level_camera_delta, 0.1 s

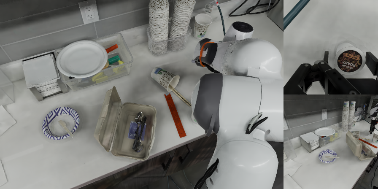R 343 869 592, 1 100 0, -65 1 -76, 66. Camera 907, 0 85 52, 100 0 0

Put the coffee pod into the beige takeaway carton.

R500500500500500500460
